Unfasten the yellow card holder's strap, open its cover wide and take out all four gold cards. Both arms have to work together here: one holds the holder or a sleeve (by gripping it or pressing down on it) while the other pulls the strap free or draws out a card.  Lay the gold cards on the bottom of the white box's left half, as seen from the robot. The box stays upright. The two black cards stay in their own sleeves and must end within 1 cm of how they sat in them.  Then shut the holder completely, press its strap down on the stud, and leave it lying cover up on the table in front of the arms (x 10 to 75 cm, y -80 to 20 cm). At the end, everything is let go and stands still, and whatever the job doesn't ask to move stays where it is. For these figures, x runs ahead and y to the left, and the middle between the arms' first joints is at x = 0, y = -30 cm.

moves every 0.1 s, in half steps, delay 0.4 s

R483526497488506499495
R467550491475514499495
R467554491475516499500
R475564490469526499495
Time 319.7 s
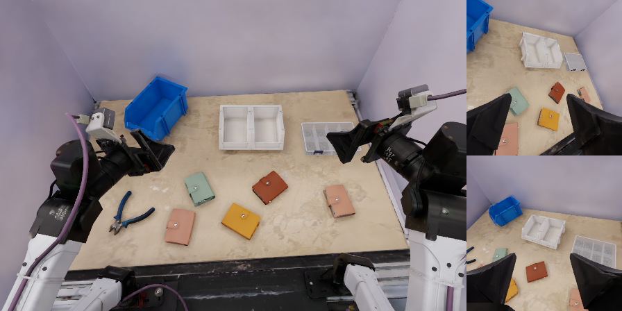C558 R561615342457516589590514541084 L453634340539526588582448479084

R489572496466538499495
R493560499471536499500
R488564494469536499495
R493568499466542499500
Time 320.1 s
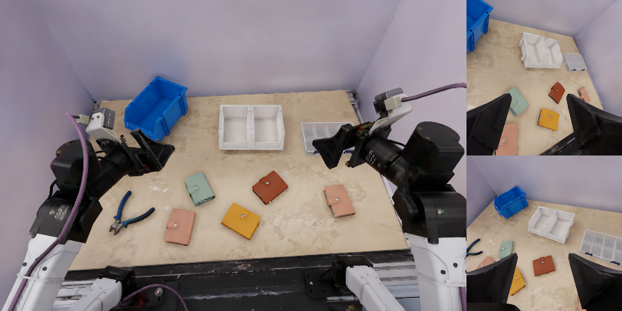C558 R553620340454524585589517543079 L453634340539526588582448479084

R494560501471538499500
R486568498468536498495
R488570497468540498500
R492556497473536500500
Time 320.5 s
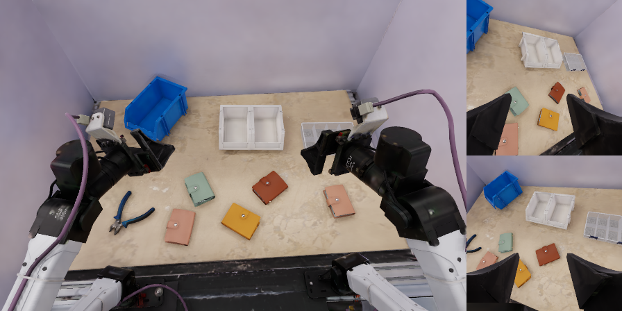C558 R547629338462537585592520532073 L453634340539526588582448479084

R482560491471534500495
R483560493471536500500
R486548493476532500500
R475552490473530500495
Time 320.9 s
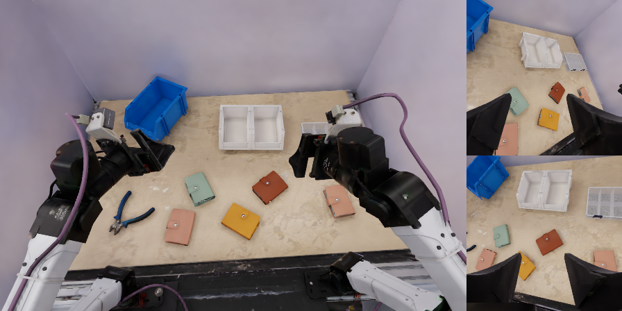C558 R541640337472554580596521519067 L453634340539526588582448479084

R475552490474534501500
R479536492481530502500
R474538492479530501495
R470536492477532502500
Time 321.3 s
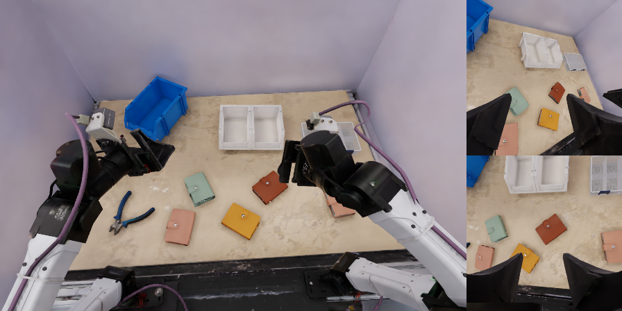C558 R536651336482567572598520505062 L453634340539526588582448479084

R473524495481528502500
R467536491479528501495
R468542489476530500500
R471530490479526503500
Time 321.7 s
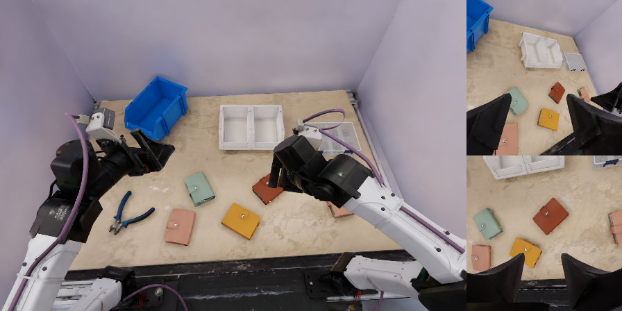C558 R531661333491578563598518492056 L453634340539526588582448479084

R463538487475526503500
R458544482470526503500
R461532483478522504500
R457542480472522502491
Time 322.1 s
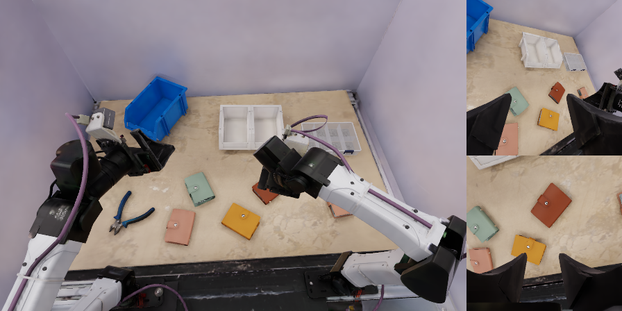C558 R526670332499585552597514479050 L453634340539526588582448479084

R456546477470524501491
R460532481475520503494
R459544480472522502495
R462544476472522502500
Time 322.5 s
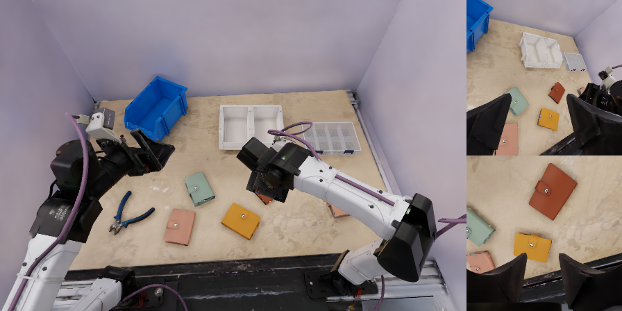C558 R521679331505591540594509467048 L453634340539526588582448479084

R461540479474520501500
R470542483479516501500
R480536485487512500500
R486528489492508502500
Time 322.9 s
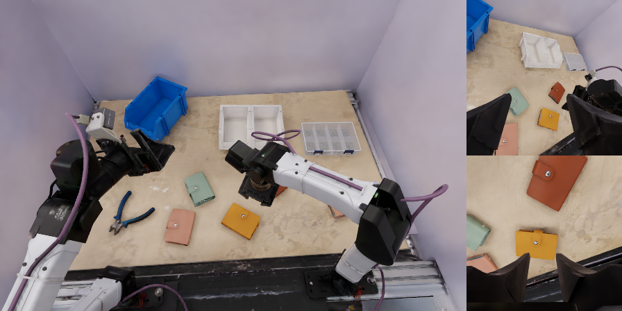C558 R515688330508596527591504458039 L453634340539526588582448479084

R489526492496506502500
R496528491496506500500
R499528489495504498500
R497526490496504497500
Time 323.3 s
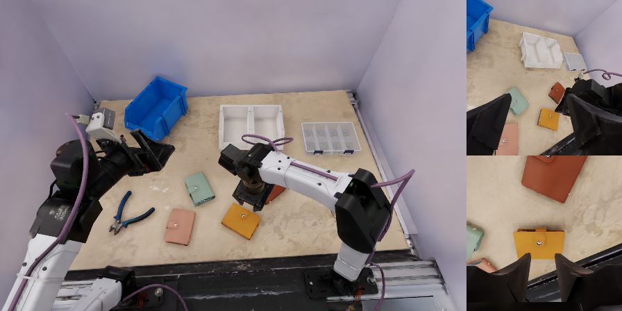C558 R511695328509598516588500452037 L453634340539526588582448479084

R500524491496504497500
R500524491496504497500
R502522490496504495500
R502516490496504495500
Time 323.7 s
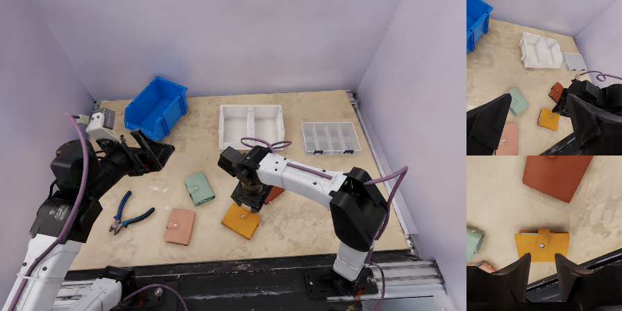C558 R509699328508599515587501450037 L453634340539526588582448479084

R504510489496504495500
R504506489
R506504490
R506504490
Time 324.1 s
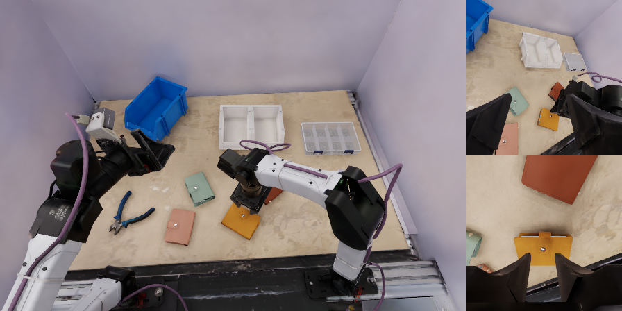C558 R509701328508599515587500450037 L453634340539526588582448479084

R506504490
R506504490
R506504490
R506502490
R507502492
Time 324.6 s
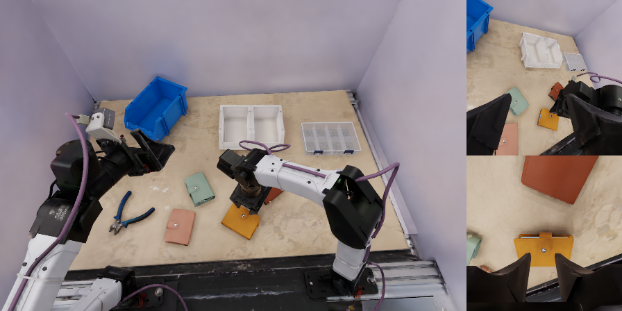C558 R509702328508599514586500449037 L453634340539526588582448479084

R506500495
R505500497
hold
hold
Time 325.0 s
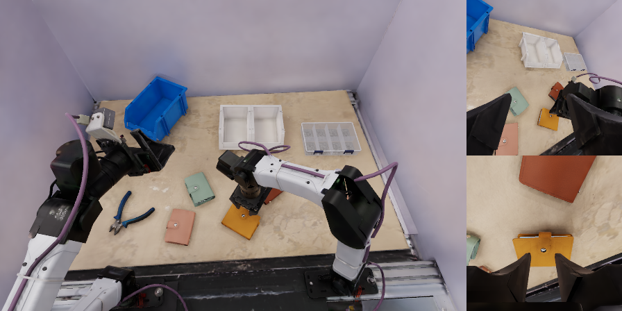C558 R509702327509599513586499448037 L453634340539526588582448479084

hold
hold
R496514500
R495524498
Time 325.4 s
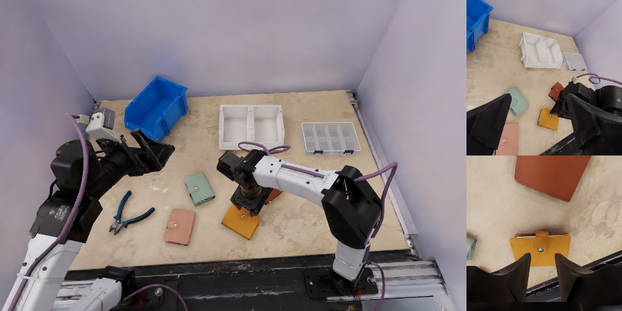C558 R509703327510599512586498448037 L453634340539526588582448479084

R492532497
R487530502
R481522507505502506500
R480516509506502508500
R483518510505502506500
R484518508505502506500
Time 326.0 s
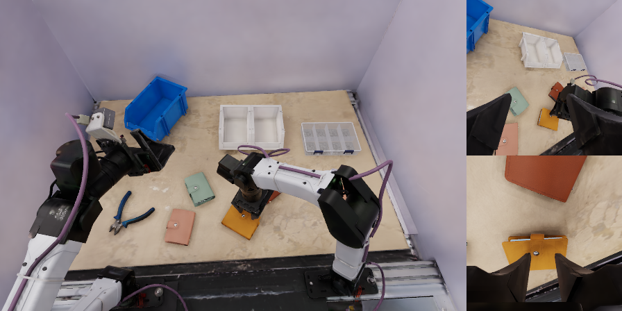C558 R511706325512599511586495449037 L453634340539526588582448479084

R486522507505502506500
R486528507505502506500
R486526507504502505500
R486526507504502505500
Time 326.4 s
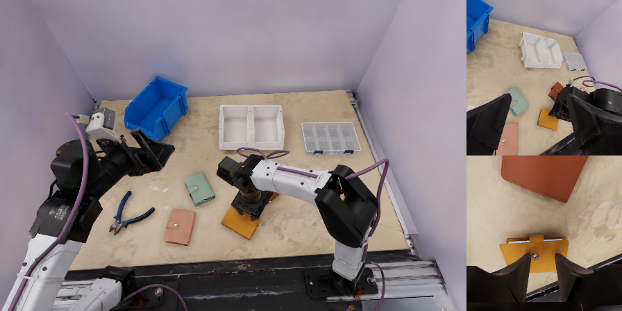C558 R510707325513599510586494449037 L453634340539526588582448479084

R486526507
R486526509
R486526507
R486526507
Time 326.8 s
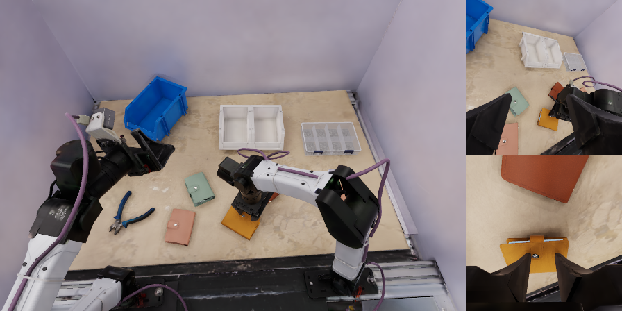C558 R510708325512599511586495449037 L453634340539526588582448479084

R486526507
R486526507
R486526507
R486526507
R486526507
R486526507
R486526507
R486526507
R486526507
R486522507
R486518509
R486516507
R486512507
R486508507
R486506507
R486506507504502505480
R485506510504502505480
R486506509504500503486
R498506501
R498506501
R498506501
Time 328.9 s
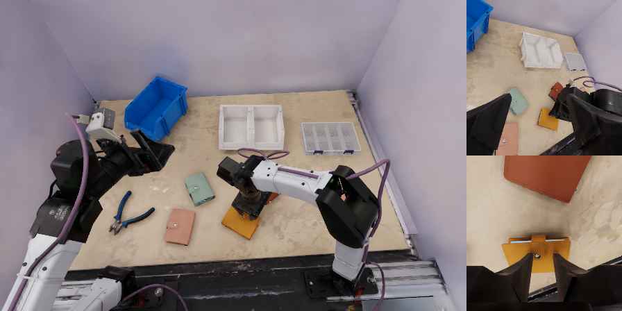C558 R509707325510599512585498448025 L453634340539526588582448479084

R498506501499500498482
R498506501500500500482
R496506502500500500489
R495506504
R495506504
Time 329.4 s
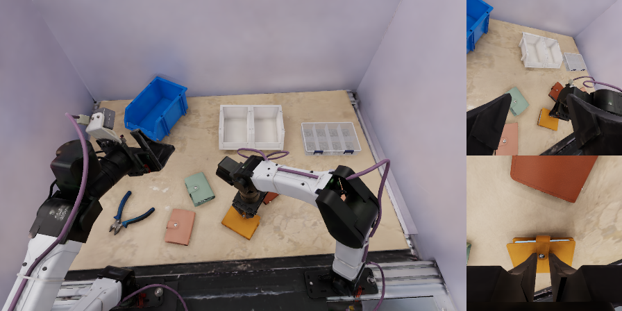C558 R508707326509599513585499448014 L453634340539526588582448479084

R495506504
R495506504
R495506504
R495506504
R495506504
R495506504
R495506504
R495506504
R495506504
R495506504
R495506504
R495506504
R495506504
R495506504
R495506504
R495506504
R496498506503500501514
R500490509503500501512
R502490513503500501528
R507492514502500499518
R503496516503500501517
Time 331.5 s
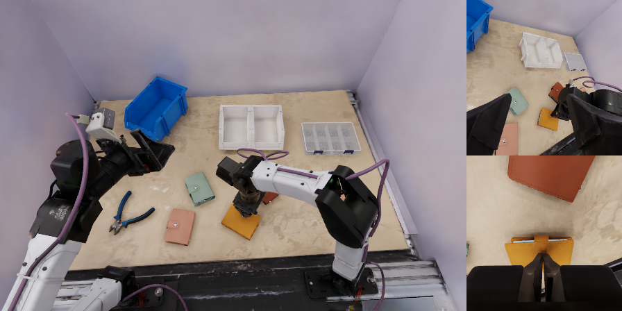C558 R509708325510599512585498448000 L453634340539526588582448479084

R497502521504500505505
R492506521505498506500
R491512522505498506500
R492512520505498506500
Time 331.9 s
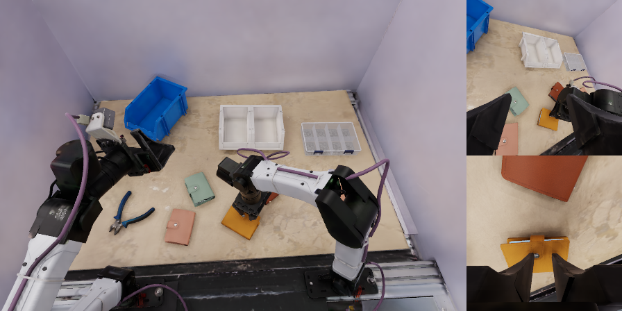C558 R510707324512599511585495448028 L453634340539526588582448479084

R492510520505500506500
R492510521505500506500
R492510521505500506500
R492510520505500506500
R492510520505500506500
R492510520505500506500
R492510521505500506500
R492510520505500506500
R492510521504500505500
R492510520505500506500
R492510521505500506500
R492510520505500506500
R492510520505500506500
R492510520505500506500
R493500517505500506500
R493492514505500506500
R493488519505500506500
R492484526505500506500
R490484529505500506500
R489486528505500506500
R489486528506500508500
R489486528508500507500
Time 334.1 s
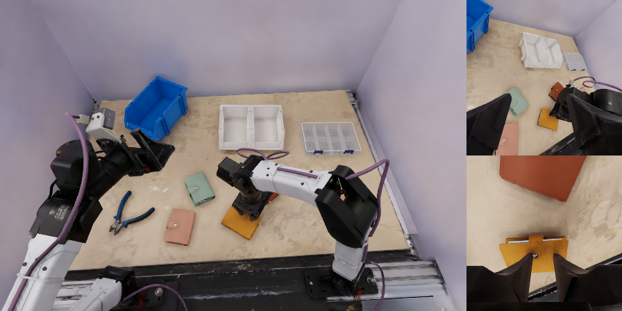C558 R510707324513599511585494448031 L453634340539526588582448479084

R489486528509500509500
R489486528509500509500
R490488525508500507500
R491488518505500506500
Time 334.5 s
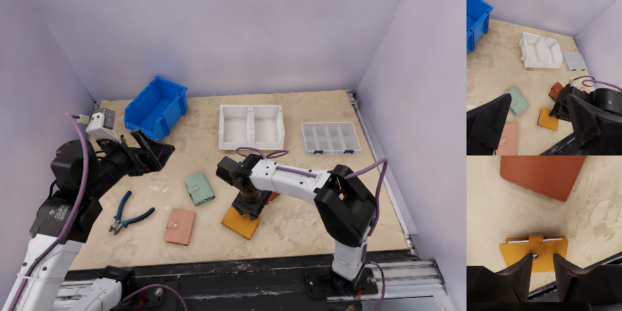C558 R510707324513599510585493448031 L453634340539526588582448479084

R493488508504498505500
R498492501
R501494497
R503494496
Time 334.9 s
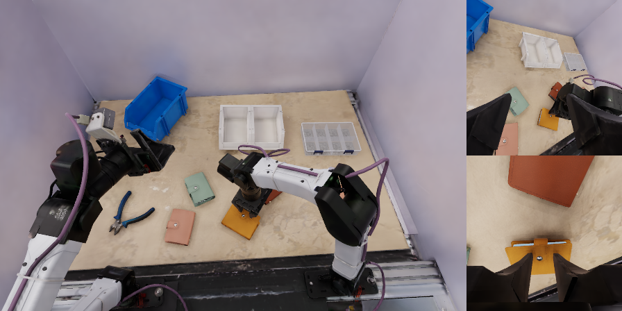C558 R510707327511599511585497447032 L453634340539526588582448479084

R503494496
R504494498
R504494498
R503494496
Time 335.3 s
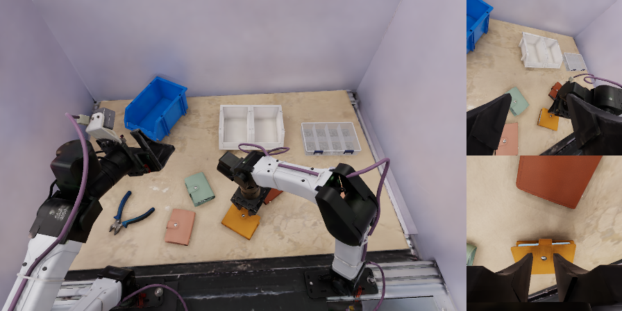C558 R509706328510599513585499448032 L453634340539526588582448479084

R503494496
R503496496
R503500496
R505504496
R505504496
R505504496
R504510494498500496505
R504514489498500496505
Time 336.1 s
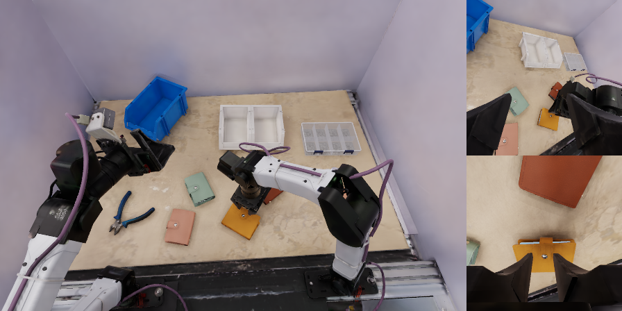C558 R509705329509599514585500448032 L453634340539526588582448479084

R504518489
R503520492
R498520496
R496520500
R494518501
R494516501
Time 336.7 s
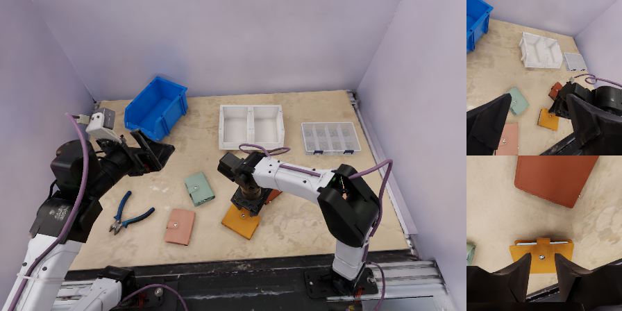C558 R510706328510599513585498448036 L453634340539526588582448479084

R493514503
R494514501
R494514501
R494512501
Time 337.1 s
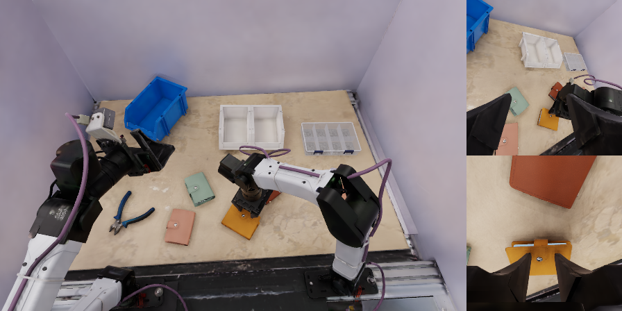C558 R510707327510599513585498448036 L453634340539526588582448479084

R496512500
R496510502
R500510500
R500510500
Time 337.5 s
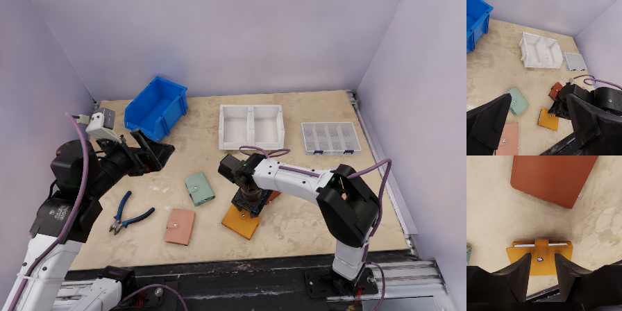C558 R510707327510599513585498448036 L453634340539526588582448479084

R502506499
R502506499
R502504499
R502504499
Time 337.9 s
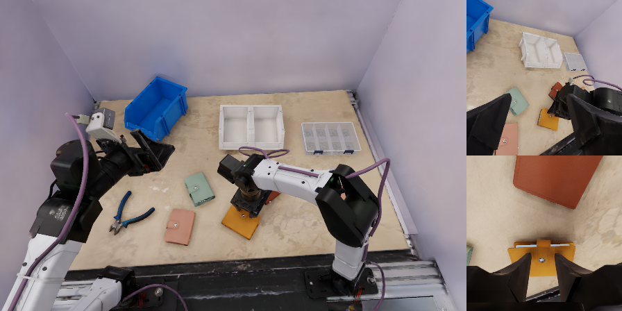C558 R509708327509599514586499448036 L453634340539526588582448479084

R502504499
R502504499
R502504499
R502504499
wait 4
R502504499
R500506500
R502506499
R502506499
R502504499500500500482
R500504500500500500482
R502506499499498498486
R502504499
R502504499
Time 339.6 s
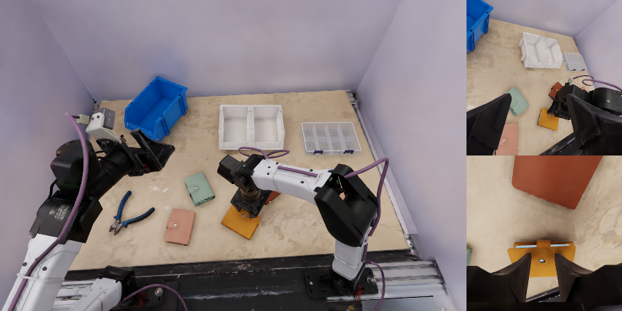C558 R509708328510599513585499448034 L453634340539526588582448479084

R499504498
R500504500500498500480
R500504500500498500480
R502504499500498500481
R501504497
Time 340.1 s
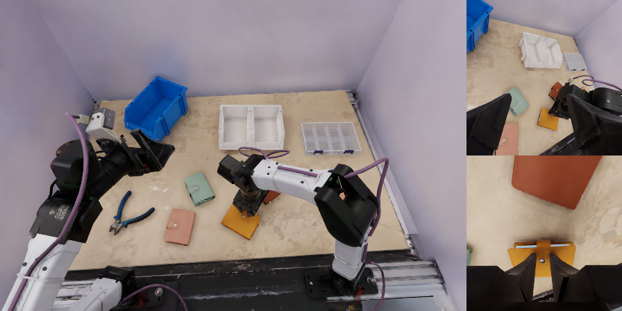C558 R509708328510599513585499447020 L453634340539526588582448479084

R502504499
R502504499
R502504499
R502504499
R502504499
R502504499
R502504499
R502504499
R502504499
R501504497
R502504499
R502504499
R502504499
R502504499
R502504499
R502504499
R511500495500502500490 L523518491492502497489
R523496491500506500490 L545538483483502493489
R532492487498510501490 L562554477475504490492
R547492482497516499490 L566568475468502489489
R560494473496520497490 L560572478465496488489
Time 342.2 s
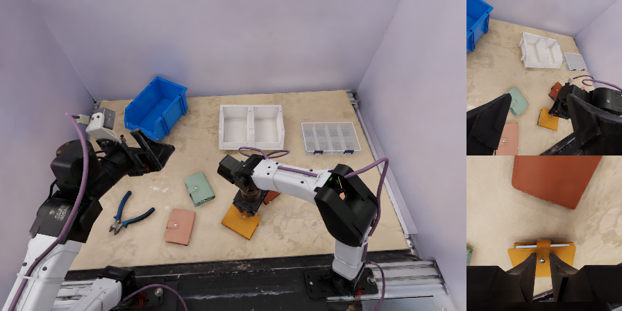C558 R509708328510599513585499447020 L453634340539526588583448479083

R570496466496520495490 L559570480466494490492
R581496461492520493490 L560572478465494488489
R588498458490520489490 L559568479465494488490
R588500458489520490490 L557568480467494487492
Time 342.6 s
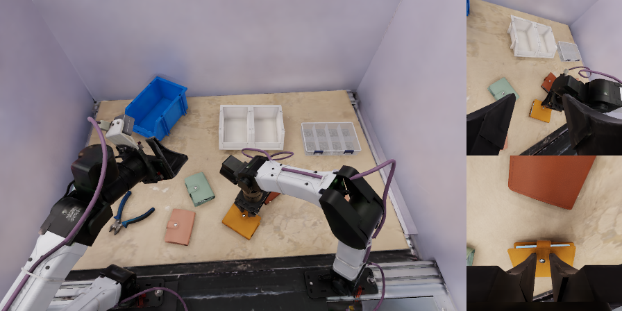C558 R510708328508599515582502443020 L463640336546533583579443479068

R588498458489520490490 L559566480467494487489
R588498458489520490490 L563564479469496486489
R588498458489520490490 L566558480471496485492
R588498467489520490490 L568554481473496484489
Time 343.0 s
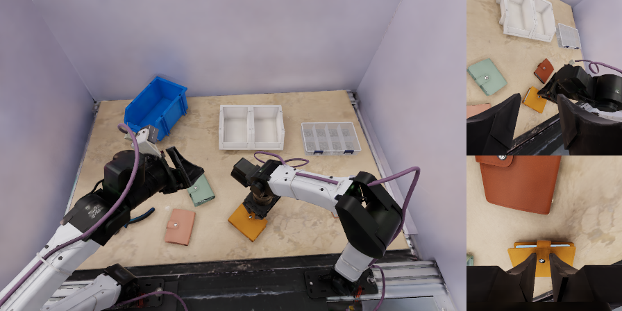C558 R517708326507598516575505434020 L474650332549544576577437487055

R588498476489520490490 L568552481473496484489
R586496481489520490490 L569550482473496484492
R587496487490520489490 L571552482472496483489
R588496493491520486490 L573552481472496483490
